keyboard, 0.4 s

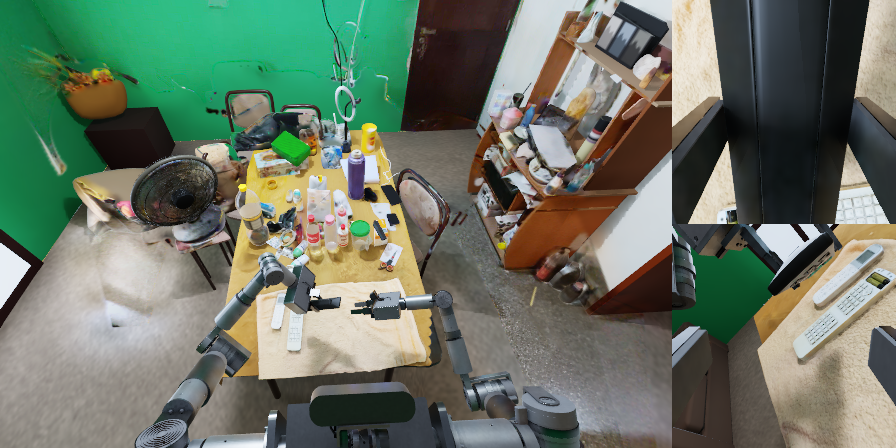R 51 1050 514, -96 28 5, 23 66 71, 61. L -91 1091 553, 48 88 -5, -16 3 -99, 43. Camera 1266, -2 75 66, 100 2 0

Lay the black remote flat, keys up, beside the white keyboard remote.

R> a20 r10 w14 i29 q8 l12 L> x13
